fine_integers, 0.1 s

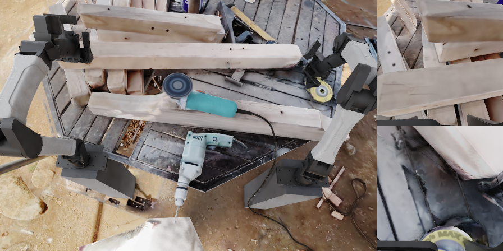R 439 -525 27, 19 31 -93, 83 -55 -2, 73. L 339 442 214, 74 2 -67, 1 -100 -1, 74. Camera -214 6 901, 41 2 -91, 7 -100 1
43907,-52535,2708,-25701,-13754,-4704,7313,33902,44208,21399,-28557,-89,-12709,7400

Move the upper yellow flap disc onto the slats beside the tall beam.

43836,-53470,2376,-25720,-13814,-5103,7396,33905,44189,21393,-28579,-84,-12680,7400
